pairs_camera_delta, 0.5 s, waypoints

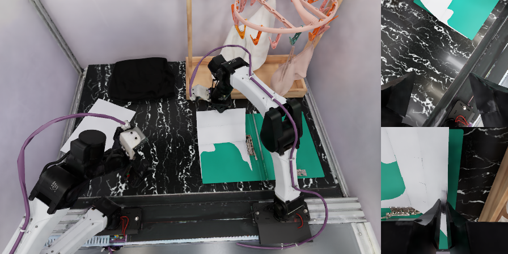R 122 -73 930, -24 46 86, -6 -89 46, 8. L -146 95 683, 66 -17 73, 61 69 -39, 91. Camera 899, -1 -48 -88

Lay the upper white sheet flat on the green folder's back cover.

R: position x=-1 y=+1 z=+54 rotation rx=-1.0 ry=+0.0 rz=+0.1 grip=-8 | L: position x=+0 y=+0 z=+0 rotation rx=+0.0 ry=+0.1 rz=+0.0 grip=+1
